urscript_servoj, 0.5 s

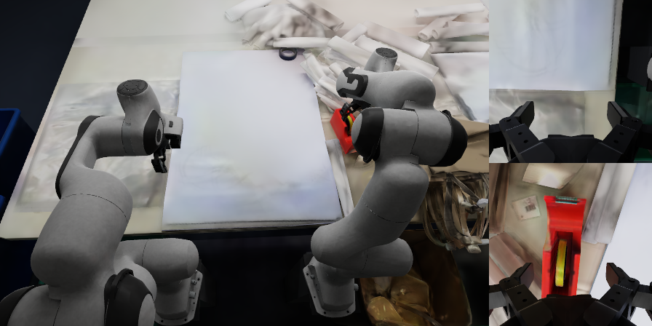R joints -13 20 -5 -111 2 131 101, 589 -465 163, 0 -1 -100, -26 97 -1, 85. L joints 0 -40 -1 -153 0 113 45, 334 278 301, 0 2 -100, -100 2 0, 85. Camera -148 31 1096, 49 -2 -87, -5 -100 -1
servoj([-0.2198, 0.3429, -0.0863, -1.9407, 0.0315, 2.2885, 1.7696]) # right
rq_move(0) # right
servoj([0.0014, -0.6927, -0.0182, -2.6714, 0.0086, 1.9752, 0.7888]) # left
rq_move(0) # left

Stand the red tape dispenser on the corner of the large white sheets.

servoj([-0.2271, 0.4479, -0.0930, -1.8599, 0.0592, 2.3025, 1.8263]) # right
